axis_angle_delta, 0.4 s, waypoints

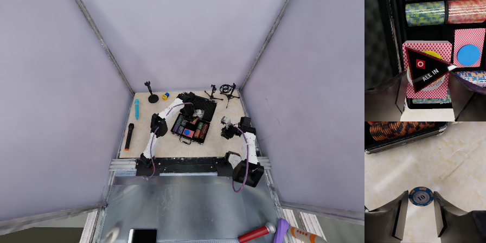R 203 -279 123, 45 55 -70, 77 -63 1, 38. L 343 -38 116, -19 -42 -89, -89 45 -3, 62. Camera -167 5 978, 49 3 -87, -1 -100 -4

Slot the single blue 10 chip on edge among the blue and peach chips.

right position: -0.4 0.7 0.8; rotation: 0.72 -0.38 0.58 2.6; gripper: 3.2
left position: 0.2 -1.0 -4.2; rotation: 0.76 0.50 0.41 2.4; gripper: 5.1
